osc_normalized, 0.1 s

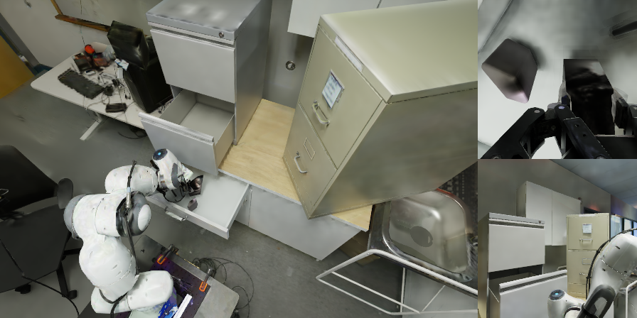R 498 190 -44, 15 -16 -97, 73 69 0, 36. Camera 102 -346 1116, 49 28 -82, 50 -87 0

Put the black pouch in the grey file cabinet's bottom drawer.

[-0.012, 0.009, 0.149, 0.013, 0.002, -0.061, 1.00]
